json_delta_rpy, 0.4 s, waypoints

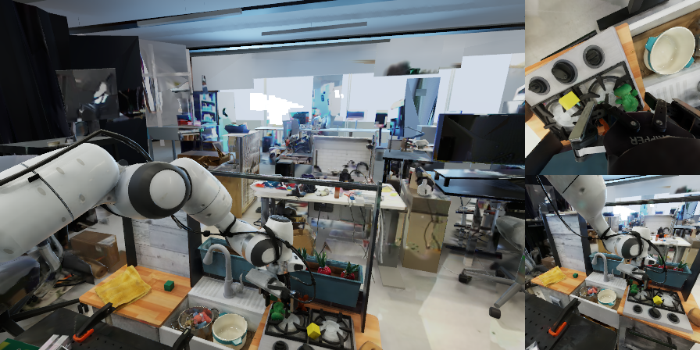R 652 -258 159, -4 0 -100, 28 96 -1, 82. Camera -38 -477 840, 90 36 -26, 37 -93 0

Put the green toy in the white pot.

{"arm": {"position": {"x": 11.3, "y": -1.5, "z": -4.5}, "rotation": {"roll": -0.4, "pitch": -2.0, "yaw": 0.1}, "grip": 0.42}}
